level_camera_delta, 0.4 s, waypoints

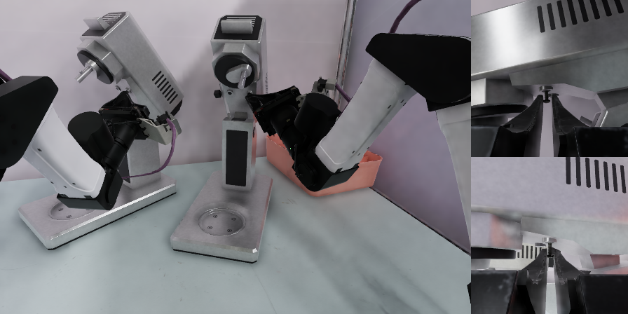R 43 136 669, -31 -40 86, 41 76 50, 7. L -239 138 667, 19 -50 84, 17 86 47, 7. Camera 399, 1 38 92, 100 -2 0

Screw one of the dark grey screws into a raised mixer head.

R501509485494512483493 L496504498501501500493
